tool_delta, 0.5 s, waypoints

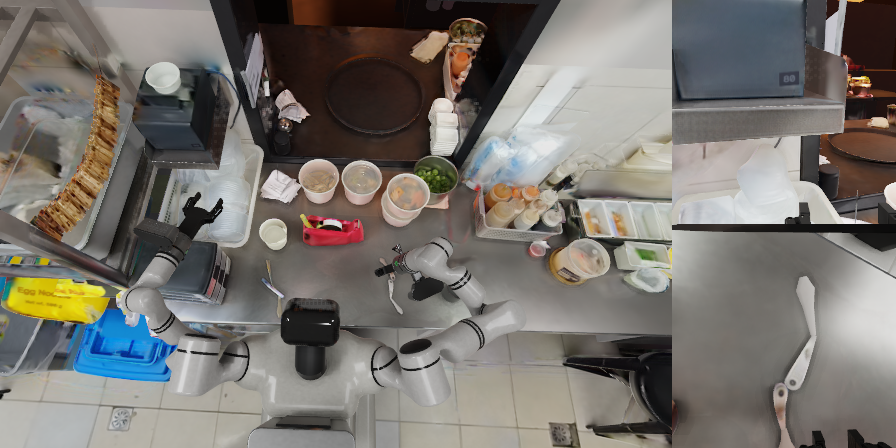R 168 1118 328, -25 96 15, -90 -17 -40, 25. L -349 921 476, 29 23 93, 96 -2 -29, 62. Camera 1185, 2 92 40, 100 -2 0

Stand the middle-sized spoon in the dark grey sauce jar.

R539472516521544551501
